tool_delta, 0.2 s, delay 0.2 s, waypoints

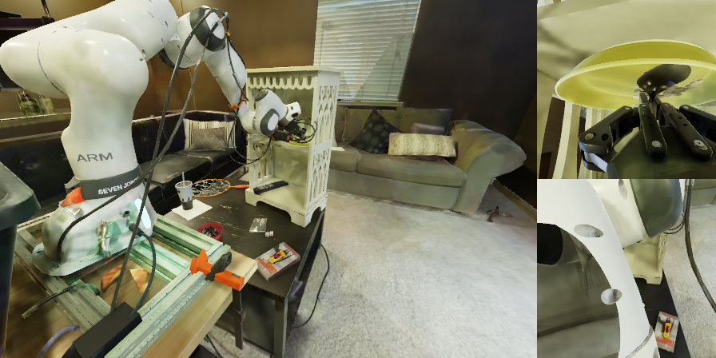R 178 252 1100, 61 62 49, -63 0 78, 7. Camera 674, 0 41 91, 100 0 0

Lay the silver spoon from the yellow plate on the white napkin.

R500499497500500500493
